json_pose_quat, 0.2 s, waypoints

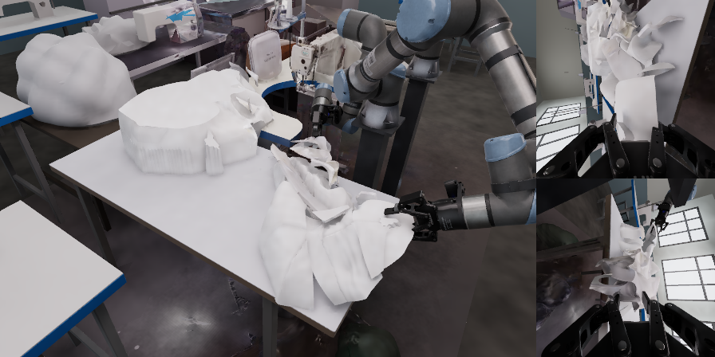R 204 436 46, -36 89 -26, 1 29 96, 47. L -238 867 166, 86 18 -48, -47 -7 -88, 57. Camera -351 1600 810, 44 -66 -61, -83 -56 1
{"right": {"position": [0.204, 0.436, 0.046], "rotation": [0.151, 0.105, -0.788, -0.587], "gripper": 0.047}, "left": {"position": [-0.238, 0.867, 0.166], "rotation": [0.400, -0.659, 0.552, -0.317], "gripper": 0.057}}

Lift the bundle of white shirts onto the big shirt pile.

{"right": {"position": [0.204, 0.436, 0.047], "rotation": [0.151, 0.104, -0.789, -0.586], "gripper": 0.008}, "left": {"position": [-0.238, 0.869, 0.170], "rotation": [0.395, -0.662, 0.555, -0.313], "gripper": 0.021}}
